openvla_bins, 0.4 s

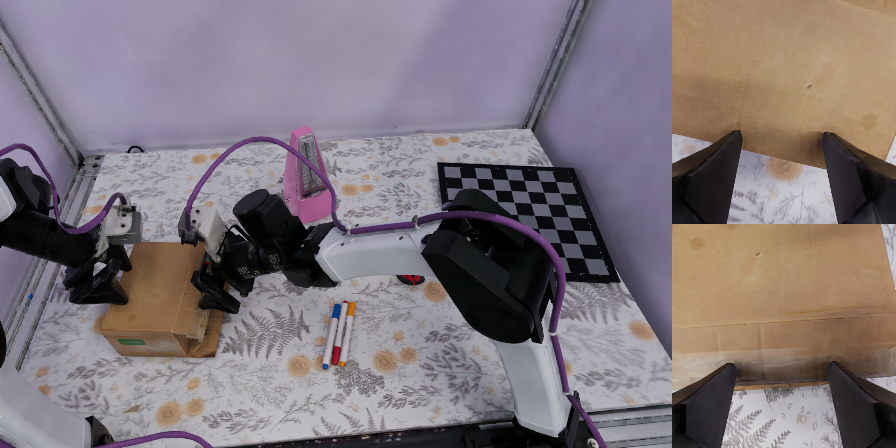R -213 101 722, -89 24 38, 7 -77 64, 70. L -351 93 713, 60 40 70, 23 74 -63, 59. Camera 717, -1 -64 -77

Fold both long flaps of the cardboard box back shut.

109 130 136 127 129 128 213 128 128 128 128 128 128 183
